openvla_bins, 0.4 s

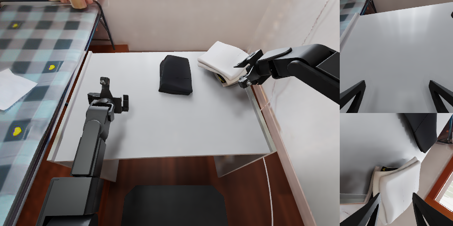R 274 -163 593, -38 -10 92, -56 -77 -31, 49. L -241 -70 640, -9 -46 89, 99 5 13, 99. Base. Camera 572, 0 -50 -86

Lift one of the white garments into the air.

165 113 131 128 123 108 127 128 128 128 128 128 128 253 128 128 128
